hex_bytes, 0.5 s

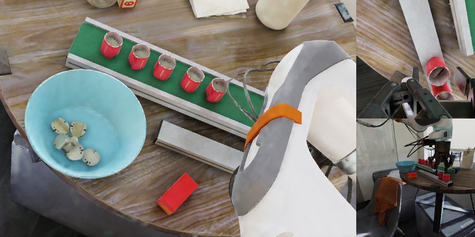R 410 658 281, 0 100 0, 56 0 83, 55. Camera 711, 28 85 45, 95 -31 0

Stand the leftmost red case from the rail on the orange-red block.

7F880080080080080063B
